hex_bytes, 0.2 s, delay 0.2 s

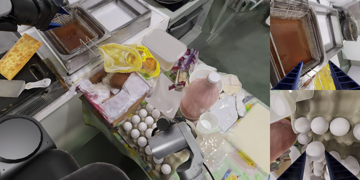R 166 743 220, 27 89 36, -66 44 -61, 46. L -308 483 612, 34 66 67, 70 -65 29, 64. Camera 821, 0 88 48, 100 0 0

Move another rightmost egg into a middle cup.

803835868800800800B5D80080080080080080060E
